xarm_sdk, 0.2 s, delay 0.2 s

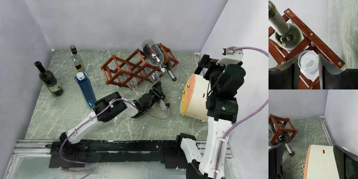R 262 -365 422, 97 -22 -11, -22 -98 -1, 87. L 376 -210 82, 71 -71 2, 4 1 -100, 29. Camera -191 -10 947, 52 -4 -85, 0 -100 4
right.set_servo_cartesian([262.4, -364.8, 422.4, -177.2, -83.7, -15.6])
right.set_gripper_position(850)
left.set_servo_cartesian([376.3, -209.6, 81.7, -88.7, 2.2, -135.0])
left.set_gripper_position(287)

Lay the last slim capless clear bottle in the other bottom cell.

right.set_servo_cartesian([262.4, -364.9, 422.5, -177.3, -83.8, -15.6])
left.set_servo_cartesian([386.9, -207.6, 72.9, -89.7, 1.6, -135.3])
left.set_gripper_position(0)
